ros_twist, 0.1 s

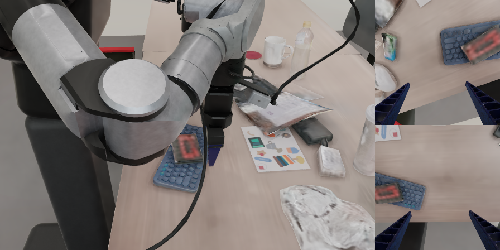R 296 -202 197, 0 1 -100, 0 -100 -1, 103. L 284 156 159, 0 0 -100, -42 -91 0, 103. Camera 233 -767 647, 2 82 -57, 100 -4 -1

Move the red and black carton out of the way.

right_twist: {linear: {x: 0.000, y: 0.000, z: 0.000}, angular: {x: 0.00, y: 0.00, z: 0.00}}
right_gripper: {position: 0.103}
left_twist: {linear: {x: -0.032, y: -0.159, z: -0.091}, angular: {x: -0.01, y: 0.00, z: -1.15}}
left_gripper: {position: 0.103}
